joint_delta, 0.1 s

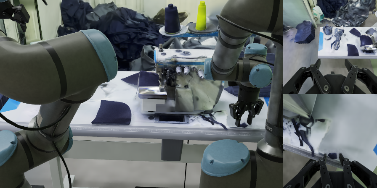R joints -93 -103 -124 -44 90 -25, 450 -468 16, 0 0 -100, 36 -93 0, 49. L joints -45 -54 -110 -85 71 41, 375 367 410, 48 -2 -88, -1 -100 1, 87. Camera -727 -128 801, 87 5 -49, 6 -100 0

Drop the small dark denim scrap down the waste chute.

R500496499505500500500
